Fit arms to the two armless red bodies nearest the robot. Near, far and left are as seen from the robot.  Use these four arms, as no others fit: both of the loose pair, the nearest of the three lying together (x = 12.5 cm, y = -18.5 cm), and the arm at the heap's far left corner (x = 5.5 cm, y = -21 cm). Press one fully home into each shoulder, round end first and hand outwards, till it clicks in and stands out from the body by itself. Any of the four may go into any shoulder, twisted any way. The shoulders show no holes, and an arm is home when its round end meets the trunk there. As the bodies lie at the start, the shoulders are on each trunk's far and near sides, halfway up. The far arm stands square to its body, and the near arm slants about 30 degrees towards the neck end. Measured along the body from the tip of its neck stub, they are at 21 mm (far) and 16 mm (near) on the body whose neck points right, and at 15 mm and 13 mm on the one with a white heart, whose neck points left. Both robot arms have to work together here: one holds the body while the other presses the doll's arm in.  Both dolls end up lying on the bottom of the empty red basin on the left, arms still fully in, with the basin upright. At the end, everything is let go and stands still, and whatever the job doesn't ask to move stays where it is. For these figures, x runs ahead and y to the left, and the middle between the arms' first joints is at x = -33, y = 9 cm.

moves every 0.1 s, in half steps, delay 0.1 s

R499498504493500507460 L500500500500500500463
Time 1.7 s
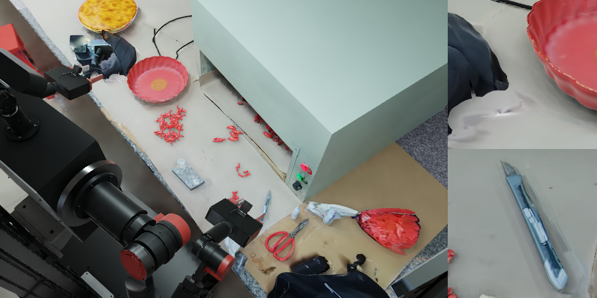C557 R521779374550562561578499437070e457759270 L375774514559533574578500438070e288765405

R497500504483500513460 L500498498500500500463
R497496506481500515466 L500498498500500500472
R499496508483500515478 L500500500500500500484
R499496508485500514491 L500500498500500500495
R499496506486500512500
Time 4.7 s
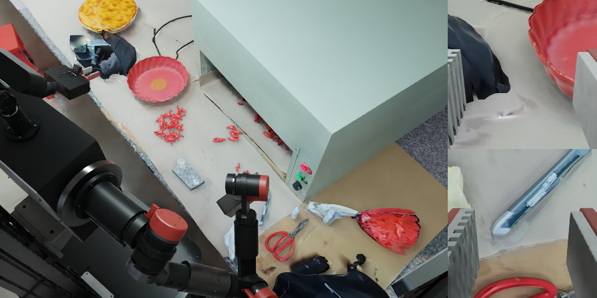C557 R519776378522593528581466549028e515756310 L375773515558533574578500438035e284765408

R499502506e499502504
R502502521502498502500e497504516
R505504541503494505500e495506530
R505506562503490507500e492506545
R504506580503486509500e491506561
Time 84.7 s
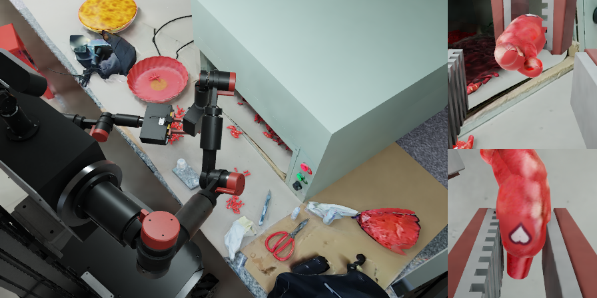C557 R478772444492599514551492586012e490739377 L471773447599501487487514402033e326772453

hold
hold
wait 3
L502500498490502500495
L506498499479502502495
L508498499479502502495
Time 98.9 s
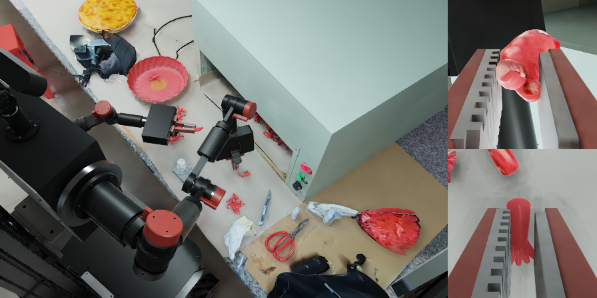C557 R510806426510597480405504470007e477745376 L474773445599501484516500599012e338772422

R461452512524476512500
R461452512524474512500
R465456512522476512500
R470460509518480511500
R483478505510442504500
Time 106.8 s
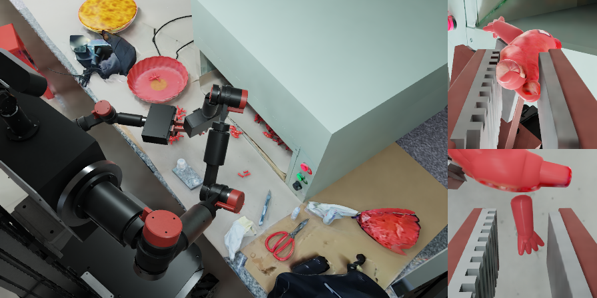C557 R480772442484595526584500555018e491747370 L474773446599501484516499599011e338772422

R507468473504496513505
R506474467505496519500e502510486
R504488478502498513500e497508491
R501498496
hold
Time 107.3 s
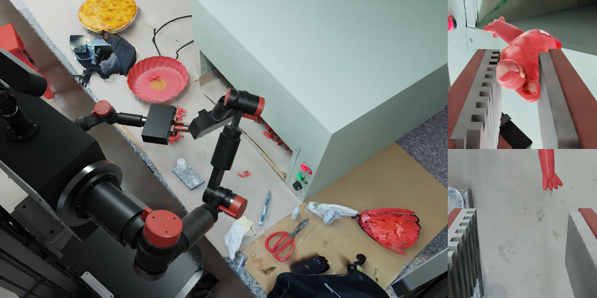C557 R482765436473592527582508556027e493747369 L474773446599501484516499599011e338772422

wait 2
R506508499502496498500e507502493
R525528498505488495500e528508477
R548554494505478493500e555512455
R568578483505472493500e573512432
R582594470507472495500e582512413
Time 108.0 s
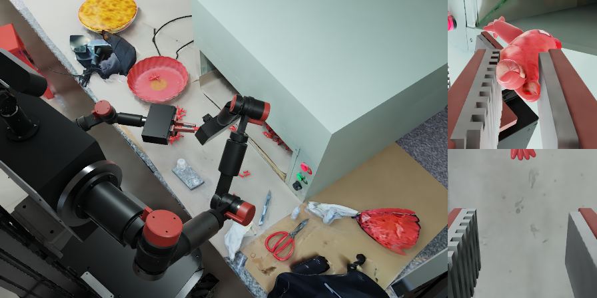C557 R488773436473592528574502567027e500749361 L474773446599501484516499599011e338772422

R593600453507476497500e580506400
R596596442506482499500e573500397
R588584438506488501500e561494405
R572564446504494503500e544492424
R547538464e524492454
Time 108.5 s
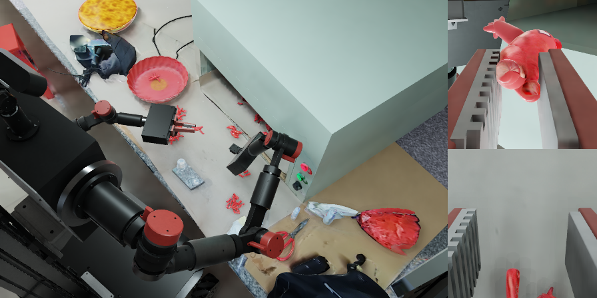C557 R510797423469591528560496580027e518750338 L474773446599501484516499599011e338772422

R519514485e509496481
R502502498
hold
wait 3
R500504498500502500495 L500500500544500493500
R498508498500502500495 L500500500588500485500
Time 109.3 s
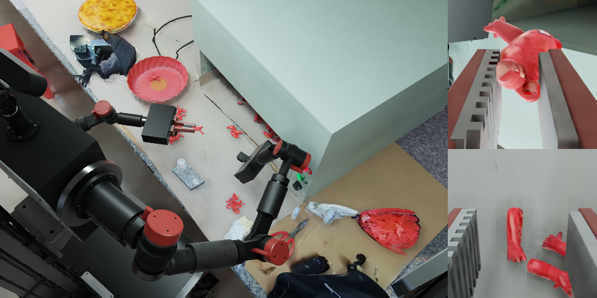C557 R515800420468591528561496579026e521749333 L474773446599501484516492598011e338772423

R498508500498502502491 L500502502600500483500
R498508500498502502491 L500502500600500485500
R498510500500502502493 L500500500598500485500
R498510498498502502500 L500500500594502486500
R500506498 L500502502556500492500
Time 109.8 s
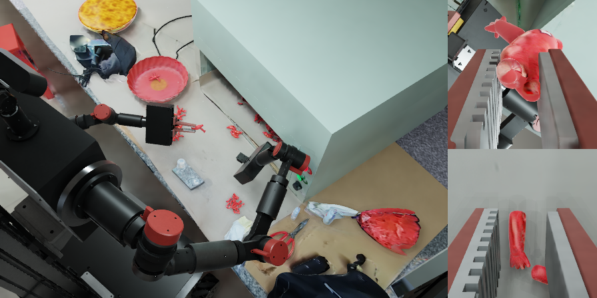C557 R514802420468590528562498579014e520749333 L474772446599501484509415552011e332773435

R500504500 L500502502548500492500
R498506500500502500500 L498502500561500490500
R498506500 L500500502561500490500
R500504500 L500500502538500494500
R500504500 L500500502538500494500
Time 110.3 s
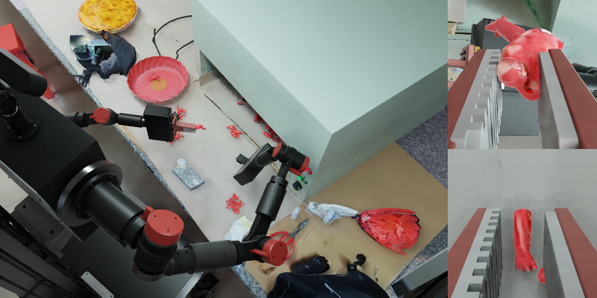C557 R514804420468591528563499578013e520750333 L474772446599501485502400504011e330773445

R498506500500502500500 L500500500552502493500
R500506500 L500500500556502492500
R500506500 L500500500546500492500
R500506500498502502500e491506505 L500500500563500489500
R500506500e491508505 L500500500588500485500
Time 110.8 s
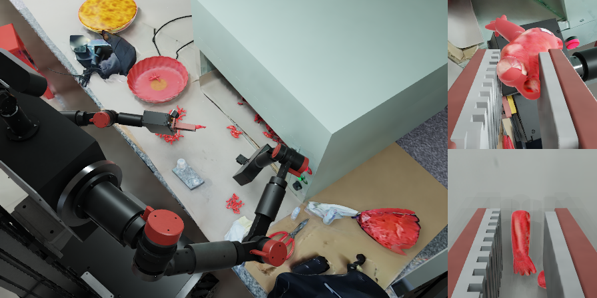C557 R514805420468591528564499577013e519750333 L474772446599501484494410458011e329772451

R498504500 L500500502561500490500
R498504500 L500500500563500491500
L500500500590500485500
R500504500 L498502500600502483500
R500504500 L498502500602502485500
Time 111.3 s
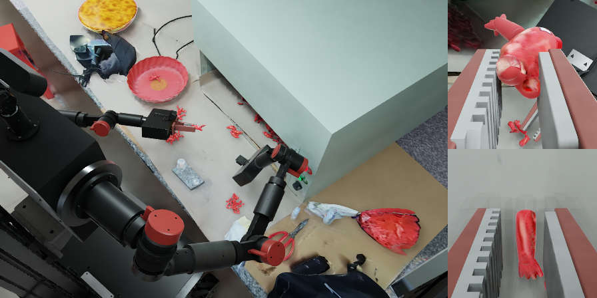C557 R514806420468591527564500577013e518751333 L474772446599501485486465407011e329771455

L500500502556500492500
L500500500513500498500
hold
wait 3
R502502498
R502506498
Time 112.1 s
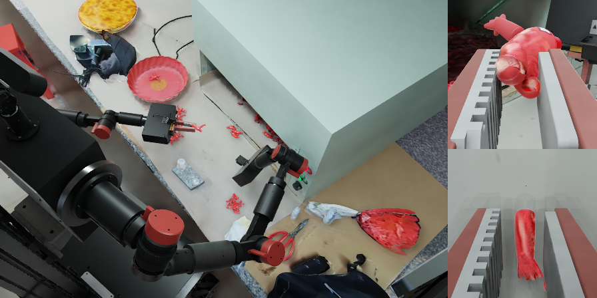C557 R514807420468591527564500577013e518751333 L474772446599501485485501401011e328770456

R502506498
hold
R500504498
R500506500
R500506500
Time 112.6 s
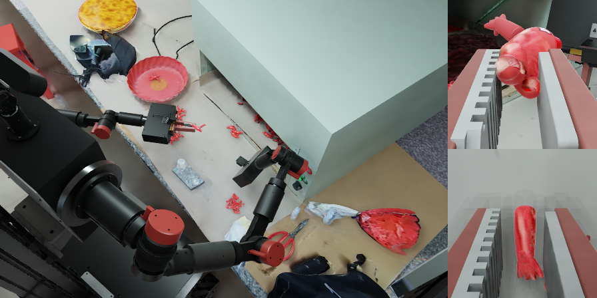C557 R514808420468591527564500577013e518752333 L474772446599501485485501401011e328770456

R498506500
R498504500
R500504500
R500506500
R500506500
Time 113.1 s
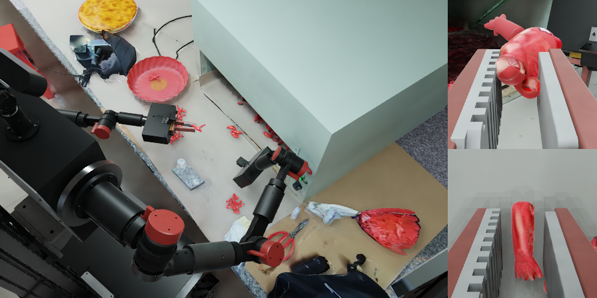C557 R514809420468591527564500577013e518752333 L474772446599501485485501401011e328770456

R500506500
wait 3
R500498498
R500496498
hold
R500500500500500500495
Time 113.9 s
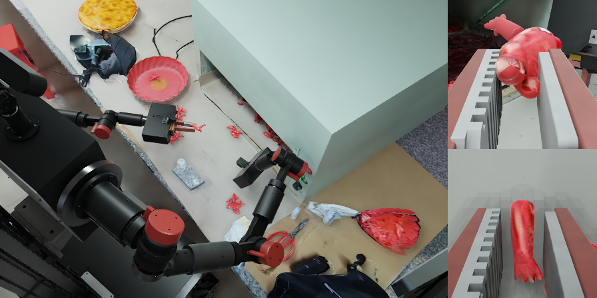C557 R514809420468590528564500577013e518752333 L474772446599501485485501401011e328770456

R500500500500500500495
R500500500500500500495
R500500500500500500495
R500500500500500500495
R500500500500500500495
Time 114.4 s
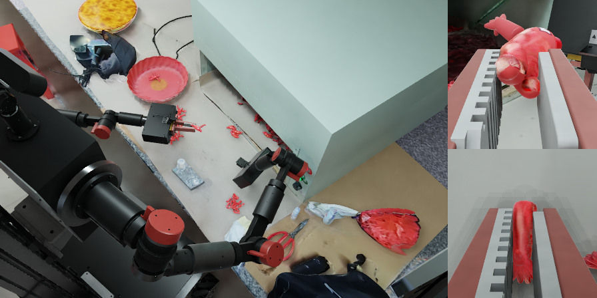C557 R514809419467590527564500577006e518752333 L474772446599501485485501401011e328770456

R500500500500500500495
R500500500500500500505
hold
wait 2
R498488500500502502500
R496476501
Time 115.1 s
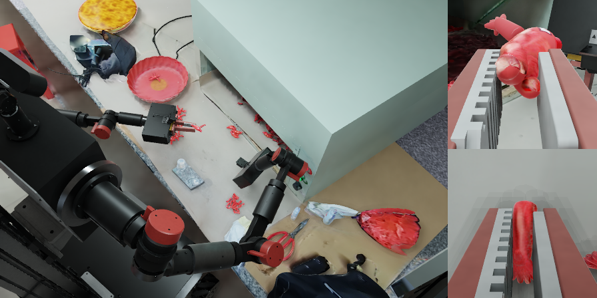C557 R514809419467591527564500577006e517752333 L474772446599501485485501401011e328770456

R483470505501514506500
R470464509502524511500
R460468507502528514500
R457470511501530516500
R456472510501532516500
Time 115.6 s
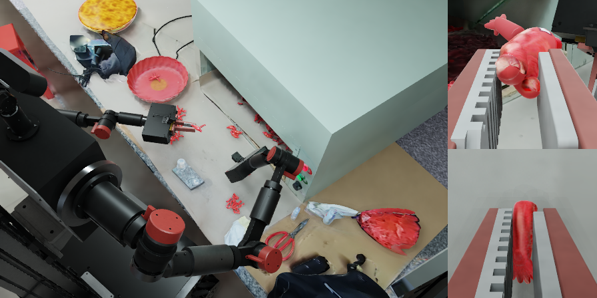C557 R507801421465587534577506563006e516754330 L474772446599501485485501401011e328770456

R456472510503532515500
R456474510503530515500
R457474511501532516500
R457472511501532516500
R456472510503532515500
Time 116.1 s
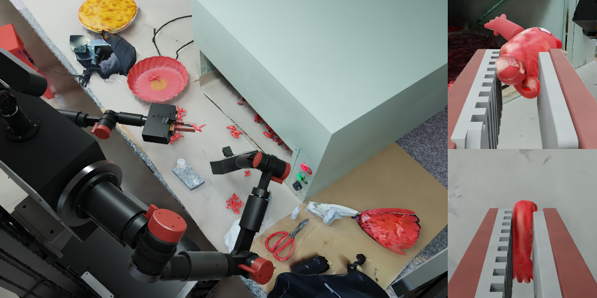C557 R495794424465581546591519537006e510760326 L474772446599501485485501401011e328770456

R455472512503532515500
R456472510501530516500
R456472510501530516500
R455472512503532515500
R455472512503532515500
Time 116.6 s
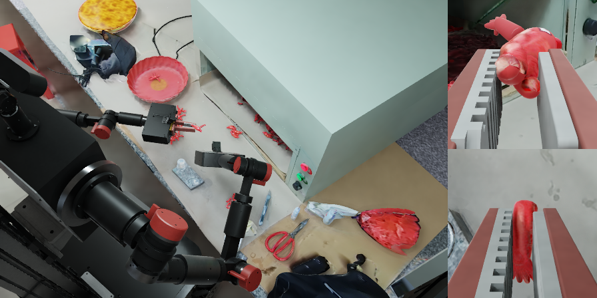C557 R484786427469575558594532509006e501765323 L474772446599501485485501401011e328770456

R456472510501532516500
R456472510501532516500
R455472512503532515500
R470468519502522511500
R485464526501514508500
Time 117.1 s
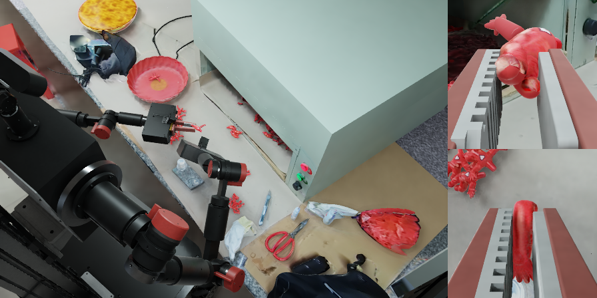C557 R473778430477570567587545482006e491770325 L474772446599501485485501401011e328770456

R501468527501508504500
R508474524
R506486513
R501496504
hold
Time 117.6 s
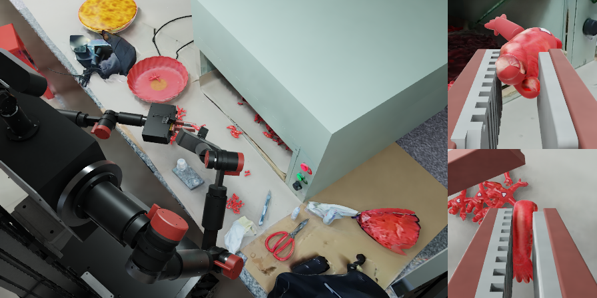C557 R473772435479569569585548479006e490768332 L474772446599501485485501401011e328770456

hold
R500500502
R499500504
R499498506
R501498506
R501498506
R499500506
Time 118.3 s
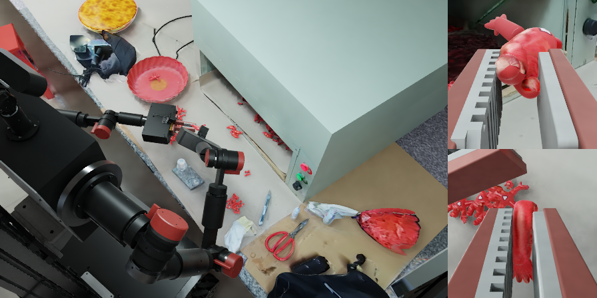C557 R473772436479569569585548478006e490768333 L474772446599501485485501401011e328770456

R499500506
hold
hold
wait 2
R502500502
R503500505
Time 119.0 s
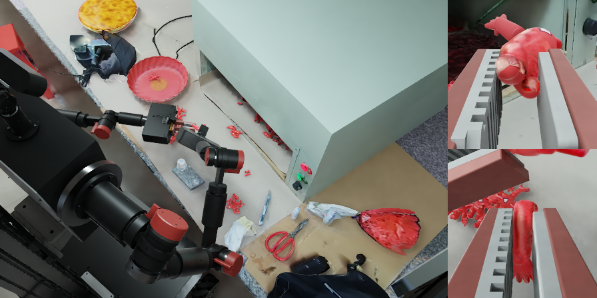C557 R473772437479569569585548478006e490768334 L474772446599501485485501401011e328770456

R503500505
R503500505
R503500507
R503500507
R503498505
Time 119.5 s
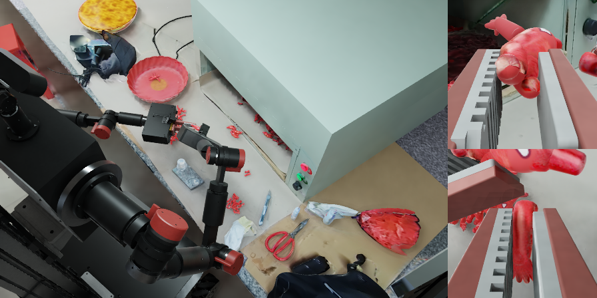C557 R474772439479569569585548478006e490768335 L474772446599501485485501401011e328770456

R503498505
R503498505
R501498504
R503498507
R503500507
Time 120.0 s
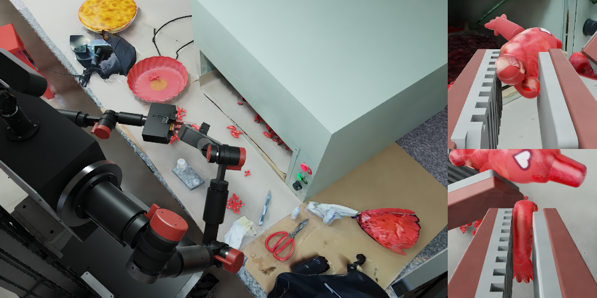C557 R474772440478569569585548478006e490767336 L474772446599501485485501401011e328770456

R503498507
R503498507
R503498505
R503498505
R501498506
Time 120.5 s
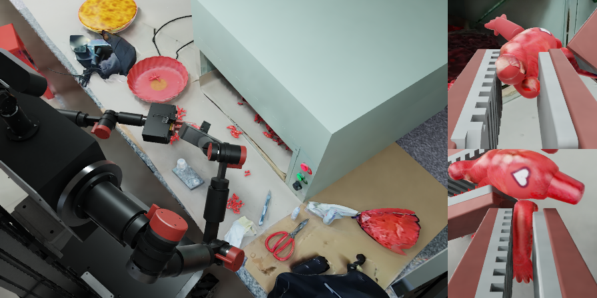C557 R474772441478569569585548478006e491767337 L474772447599501485485501401011e328770457

R503498507
R503498507
R503498507
R500500500
R500500500
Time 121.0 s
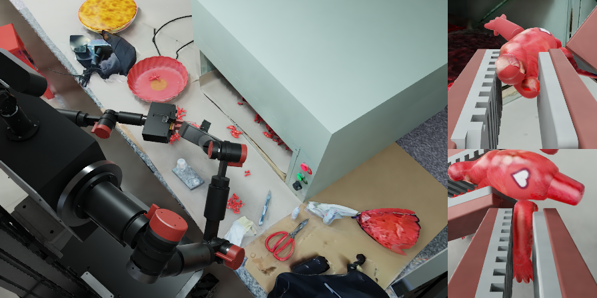C557 R474772442478570568585548478006e491767338 L474772447599502485485501401011e328770457

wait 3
R500500498
R497500493
R499500496500500500514
R500500500500500500508
hold
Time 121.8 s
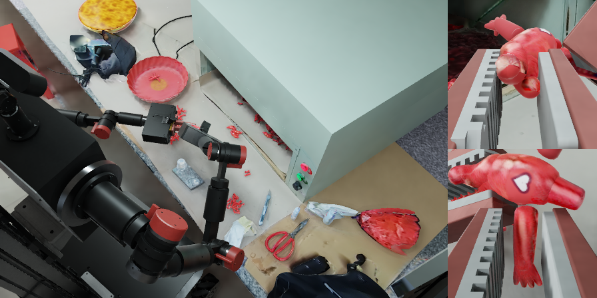C557 R474772441478569569585548478014e491767337 L474773446599502485485501401011e328770457

hold
hold
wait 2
R502492490
R505484481
R509474471
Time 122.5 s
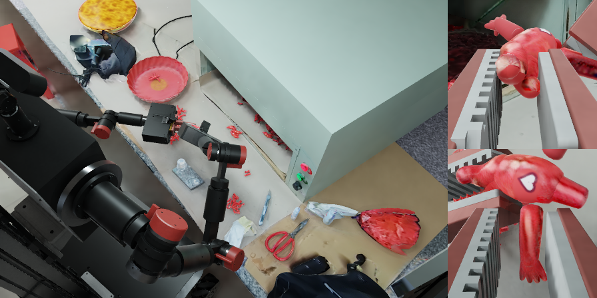C557 R475771440478569569585548478014e491767337 L474772446599502485485501401011e328770457

R512470464
R521468461
R527466460
R516480476
R505494493
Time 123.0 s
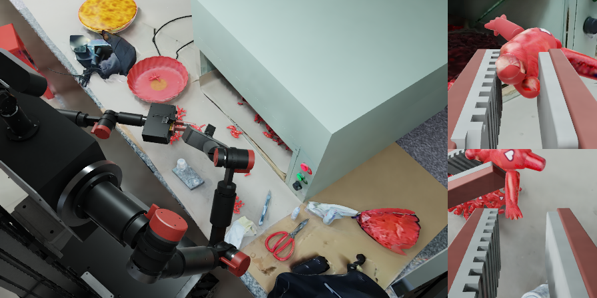C557 R479763431479569569585548478014e495766335 L474772446599502485485501401011e328770457

hold
hold
L488482524499496504500
L474464546500494510500
L465454561502492513500
L462452568503490515500
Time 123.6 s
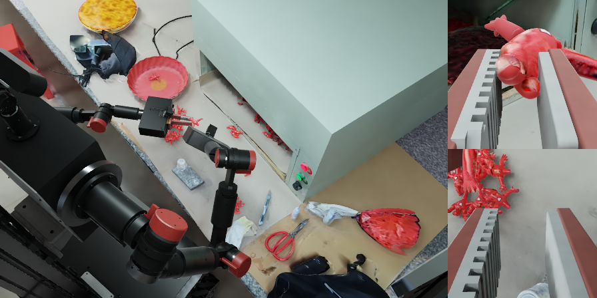C557 R480762430479569569585548478014e496765335 L470767452599506487487500401011e326770457

L461450572503490517500
L461448572503492517500
L459446572503492515500
L459446572503490515500
L464452565503492515500
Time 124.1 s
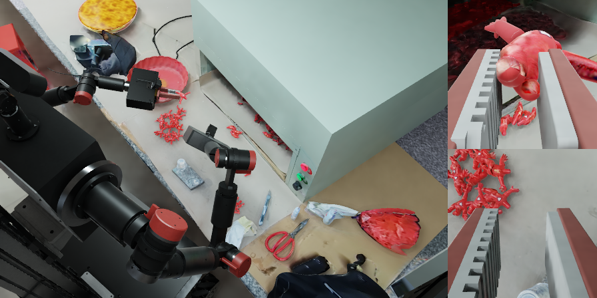C557 R480762430479569569585548478014e496765335 L460753471598521496496501400011e322768464

L470456558504492513500
L482476531503496507500
L496492510
L500502500
hold
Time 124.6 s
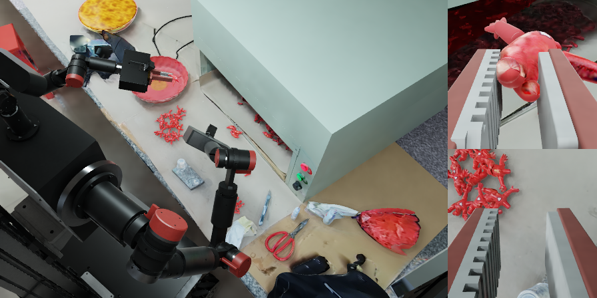C557 R480762430479569569585548478014e496765335 L455746480596527501500503400011e322763473

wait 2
L494532525499496506500e491498503
L473606587496484524500e469494513
L435680653493470541500e449486526
L396704689491462549500e438480530
L378678676490462543500e443478526
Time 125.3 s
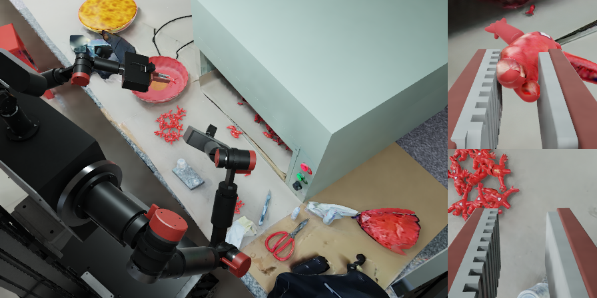C557 R480762430479569569585548478014e496765335 L448767498590543511511501401011e317762475

L406612618493474527500e460484517
L459542546498490510500e483494507
L492506509
hold
hold
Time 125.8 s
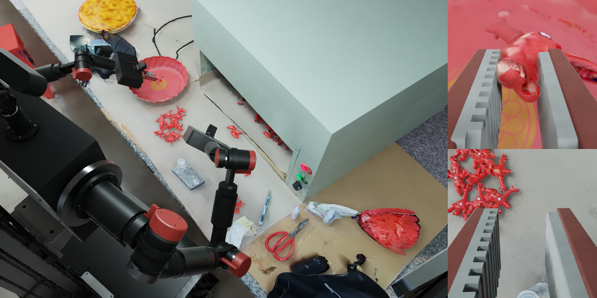C557 R480762430479569569585548478014e496765335 L430792523575561524530501405011e308759479

hold
L500510500
L500518500
L498520500
L500516498
L500516498
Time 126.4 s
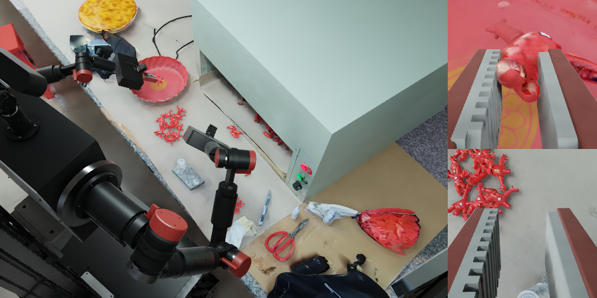C557 R480762430479569569585548478014e496765335 L429795524575561524530500405011e308759478

L500514500
L500512500
L500510500
L500510500
L500510500
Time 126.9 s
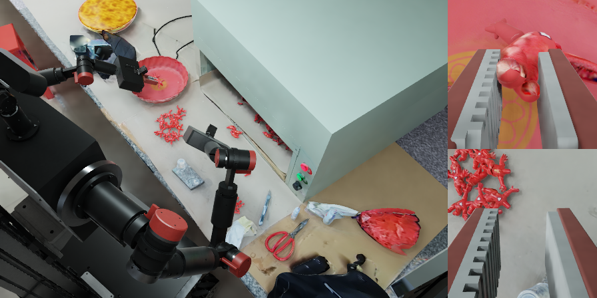C557 R480762430479569569585548478014e496765335 L429798524575561524530500405011e308760477

L500510500
L500510500
L500508500
L500508498
L500510498
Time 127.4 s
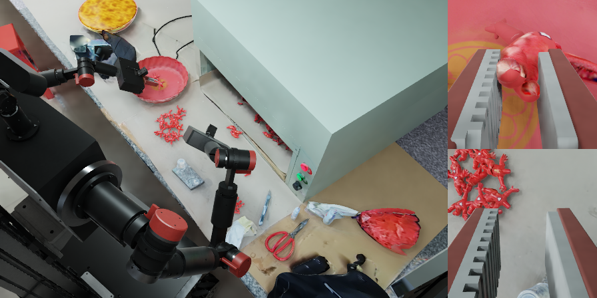C557 R480762430479569569585548478014e496765335 L429801524575561524530500405011e308760477

L500510500
L500510500
L500510500
L500508500
hold
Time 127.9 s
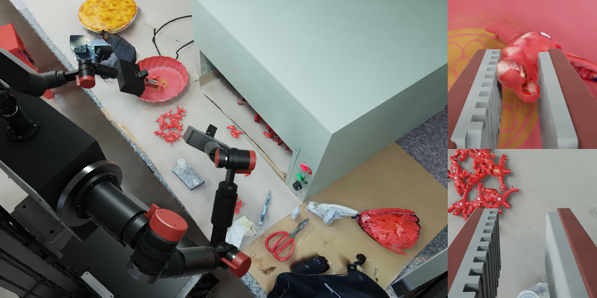C557 R480762430479569569585548478014e496765335 L429803524575561524530500405011e308761476

hold
hold
hold
L500500500500500500522
L500500498500500500522
L500500500500500500514
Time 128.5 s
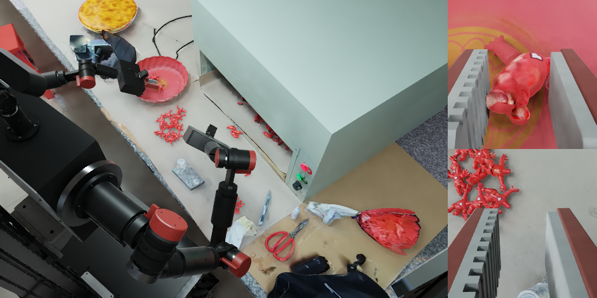C557 R480762430479569569585548478014e496765335 L429803524575561524530500405025e308761476

hold
hold
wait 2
L487484496
L475468492
L469450491
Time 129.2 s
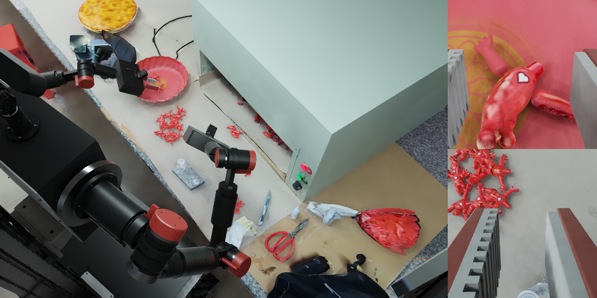C557 R480762430479569569585548478014e496765335 L428801522576561524530500405033e307760476

L471430493
L476420496
L482416497
L492450499
L498486502
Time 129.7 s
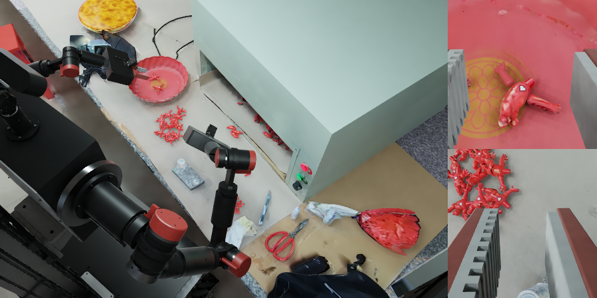C557 R480762430479569569585548478014e496765335 L422784520575561524530500405033e301757480

hold
hold
hold
hold
hold
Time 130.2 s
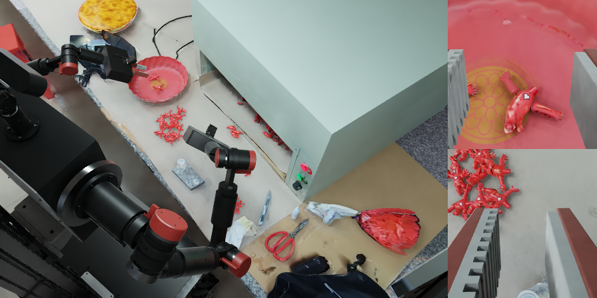C557 R480762430479569569585548478014e496765335 L422781521576561524530501405033e301756481

hold
hold
hold
hold
hold
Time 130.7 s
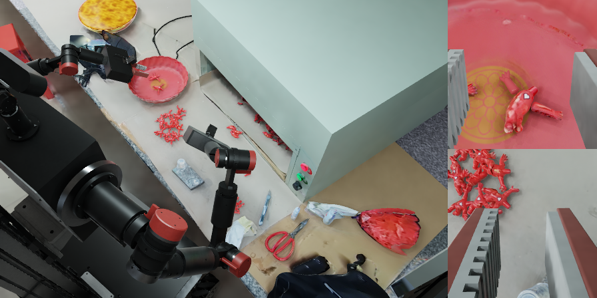C557 R480762430479569569585548478014e496765335 L422781521576561524530501405033e301756481

hold
hold
hold
hold
hold
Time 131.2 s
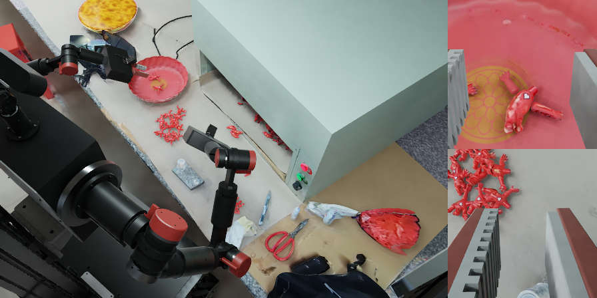C557 R480762430479569569585548478014e496765335 L422781521576561524530501405033e301756481

done
